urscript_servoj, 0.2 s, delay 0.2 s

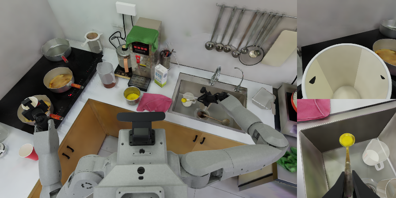R joints -63 -77 88 87 -57 -9 38, 597 -423 319, 43 59 -68, 80 -60 0, 10. L joints -21 35 43 -125 60 42 -43, 426 677 561, 70 67 -24, 70 -72 1, 81. Camera -164 -28 1492, 55 0 -83, -2 -100 -1
servoj([-1.1047, -1.3482, 1.5421, 1.5247, -0.9962, -0.1539, 0.6686]) # right
rq_move(226) # right
servoj([-0.3659, 0.6132, 0.7436, -2.1877, 1.0531, 0.7342, -0.7571]) # left
rq_move(24) # left

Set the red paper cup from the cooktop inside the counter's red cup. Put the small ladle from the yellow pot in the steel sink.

servoj([-1.0495, -1.2658, 1.5733, 1.4116, -0.9821, -0.0564, 0.6561]) # right
rq_move(247) # right
servoj([-0.5023, 0.5367, 0.8589, -2.2490, 1.0755, 0.7142, -0.7504]) # left
rq_move(46) # left
